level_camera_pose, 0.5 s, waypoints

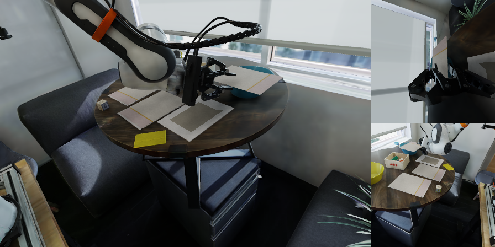R 115 297 607, 93 28 23, -23 95 -23, 41. Camera 382, -7 60 80, 99 11 0
R529574402593528523477595477041

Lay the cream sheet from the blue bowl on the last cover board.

R531566404593530521475594476042
